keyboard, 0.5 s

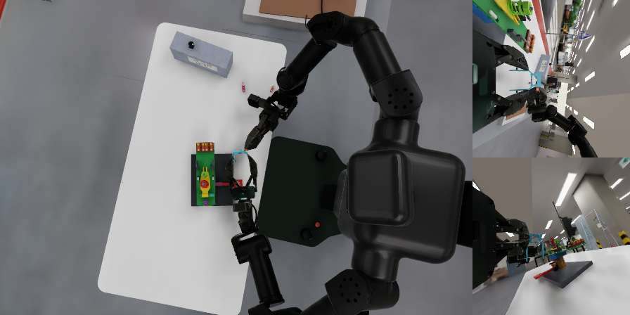R 50 1022 148, -60 -18 -78, 20 91 -36, 9. L 23 1050 118, -9 3 100, 98 -17 10, 57. Camera 1193, 1 99 11, 100 -1 0

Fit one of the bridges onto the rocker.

R> a2 f1 x9 L> x41
